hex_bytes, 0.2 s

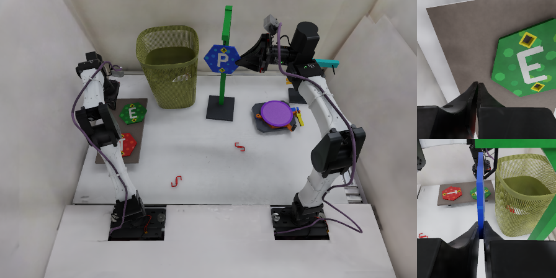R 102 538 605, -99 0 14, 14 -1 99, 6. L -417 840 649, -1 97 25, 99 4 -12, 0. Camera 943, 0 87 50, 100 0 0

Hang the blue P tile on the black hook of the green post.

8017FE7FC800800800FFF800800800800800800FFF
